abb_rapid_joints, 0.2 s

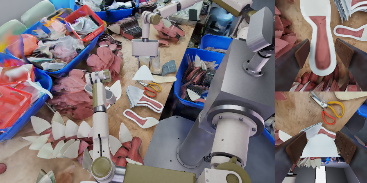R joints -1 52 -96 -74 -78 -55, 461 -195 215, -12 32 -94, -93 -38 0, 58. L joints 5 76 -71 -94 74 35, 567 91 167, 1 -27 -96, -100 2 -1, 52. Camera 175 547 1073, 24 -53 -81, -91 -41 0
T_ROB_R: MoveAbsJ [-0.6,52.5,-96.0,-74.5,-78.0,-55.4], vmax, fine, tool0;
T_ROB_R: g_MoveTo 57.5;
T_ROB_L: MoveAbsJ [5.2,75.6,-71.2,-93.9,74.3,35.4], vmax, fine, tool0;
T_ROB_L: g_MoveTo 52.2;

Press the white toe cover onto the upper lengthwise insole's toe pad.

T_ROB_R: g_MoveTo 31.5;
T_ROB_L: MoveAbsJ [6.3,76.0,-70.5,-93.5,73.7,35.8], vmax, fine, tool0;
T_ROB_L: g_MoveTo 25.6;
